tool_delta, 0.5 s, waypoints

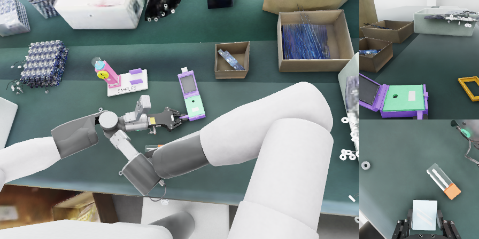R -213 702 93, -16 97 17, 72 0 69, 41. L -120 721 271, 89 41 19, 21 0 -98, 10. Camera 737, -17 92 34, 98 18 0

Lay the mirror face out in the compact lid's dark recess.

R573655462483557527488 L500500500500500500490
